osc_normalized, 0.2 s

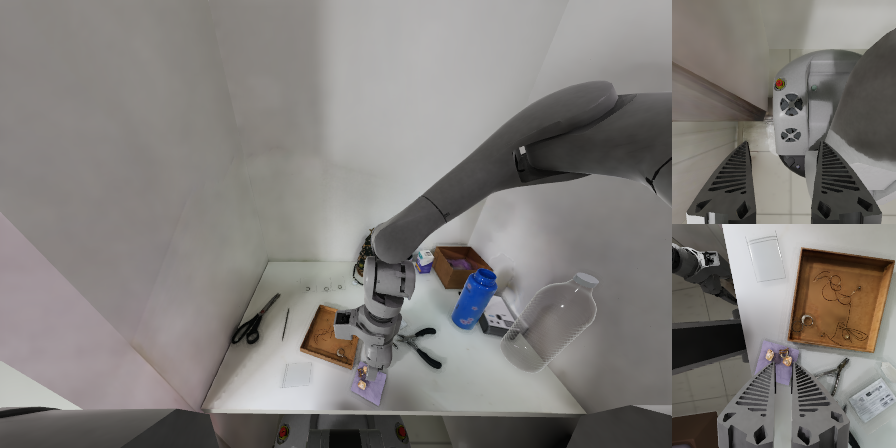R 140 -66 38, -1 0 -100, 99 -17 -1, 28. L -53 224 -292, 18 0 -98, 0 -100 0, 119. Base. Camera -114 23 631, 87 0 -50, 0 -100 0

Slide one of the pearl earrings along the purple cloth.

[0.030, -0.001, -0.001, 0.005, -0.013, 0.045, 0.50, 0.000, 0.000, 0.000, 0.000, 0.000, 0.000, -0.99, 0.000, 0.000, 0.000]
